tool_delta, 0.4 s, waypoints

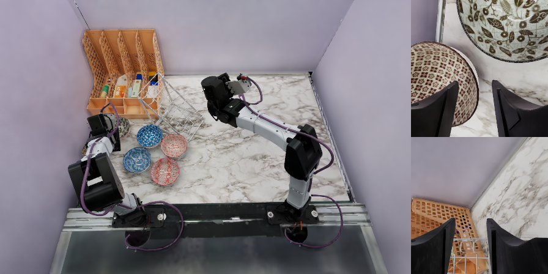R 42 680 635, 17 26 95, 56 77 -31, 43. L -427 890 457, -34 80 49, 94 25 23, 47. Camera 941, 0 87 50, 100 0 0

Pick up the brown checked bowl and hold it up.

R500500500500500500498 L495505507500502499453
